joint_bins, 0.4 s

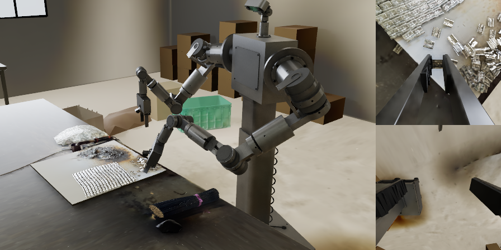R joints 120 -59 -70 -101 11 139 -8, 414 -540 70, -1 -1 -100, 2 -100 1, 96. L joints 39 91 -25 -65 -28 76 -50, 546 15 31, 35 -31 -89, -42 -89 14, 15. Camera 944 1675 877, -32 -88 -34, -94 34 0

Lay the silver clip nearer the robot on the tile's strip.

128 128 128 128 128 128 128 255 125 133 132 148 125 114 136 74
